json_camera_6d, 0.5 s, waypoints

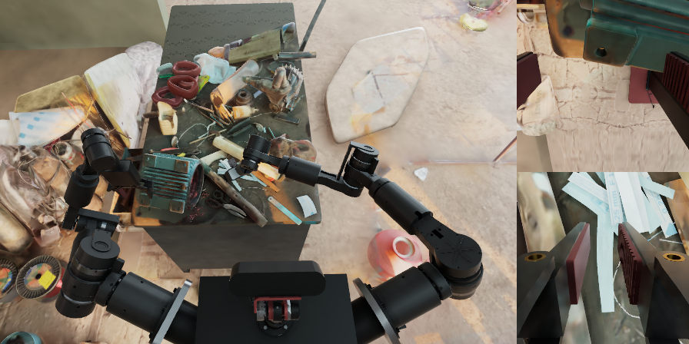R -111 12 1348, -23 9 97, 86 -44 25, 22. L -433 89 1154, 1 50 87, 100 -2 0, 86. Camera 1213, -2 -51 -86
{"right": {"position": [-0.111, 0.012, 1.348], "rotation": [-0.453, -0.891, -0.023, 0.861, -0.444, 0.248], "gripper": 0.022}, "left": {"position": [-0.433, 0.089, 1.154], "rotation": [-0.017, -0.867, 0.499, 1.000, -0.019, 0.001], "gripper": 0.086}}

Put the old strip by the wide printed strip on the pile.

{"right": {"position": [-0.108, 0.025, 1.374], "rotation": [-0.446, -0.895, -0.023, 0.866, -0.438, 0.243], "gripper": 0.024}, "left": {"position": [-0.433, 0.089, 1.155], "rotation": [-0.019, -0.866, 0.500, 1.000, -0.021, 0.002], "gripper": 0.086}}
